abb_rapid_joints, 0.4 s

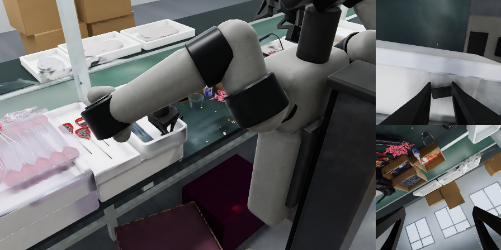R joints 48 68 127 -142 27 -40 -85, 277 -254 434, 77 3 -63, 30 86 41, 89. L joints -50 42 -65 -117 8 62 -48, 398 54 104, 2 -22 -98, -99 -11 0, 27. Camera -298 552 726, 63 -53 -57, -65 -76 0
T_ROB_R: MoveAbsJ [47.6,68.5,127.1,-141.8,27.4,-40.0,-85.4], vmax, fine, tool0;
T_ROB_R: g_MoveTo 89.1;
T_ROB_L: MoveAbsJ [-49.6,41.5,-65.1,-116.9,8.3,62.4,-47.8], vmax, fine, tool0;
T_ROB_L: g_MoveTo 27.4;

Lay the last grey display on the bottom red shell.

T_ROB_R: g_MoveTo 89.0;
T_ROB_L: MoveAbsJ [-51.8,41.7,-63.1,-116.6,9.8,63.7,-49.8], vmax, fine, tool0;
T_ROB_L: g_MoveTo 23.2;
